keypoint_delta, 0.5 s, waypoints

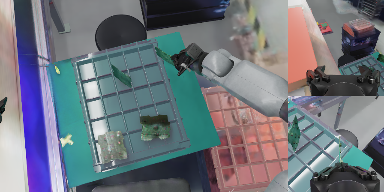R 107 1078 560, -39 78 49, 57 -21 79, 4. L -366 684 255, 14 59 79, 98 0 -18, 89. Camera 1216, 0 94 35, 100 0 0

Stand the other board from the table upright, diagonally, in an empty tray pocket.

R469489483482500477478510469
